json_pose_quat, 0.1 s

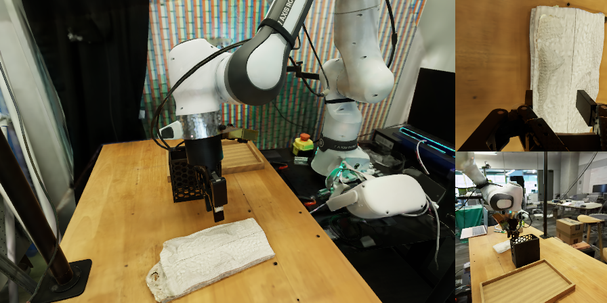R 478 293 73, -9 29 -95, -23 92 30, 49. Camera 516 678 434, -15 -87 -48, -99 17 0
{"arm": {"position": [0.478, 0.293, 0.073], "rotation": [0.028, 0.121, -0.981, -0.152], "gripper": 0.049}}

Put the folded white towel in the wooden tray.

{"arm": {"position": [0.484, 0.298, 0.033], "rotation": [0.021, 0.131, -0.980, -0.148], "gripper": 0.048}}
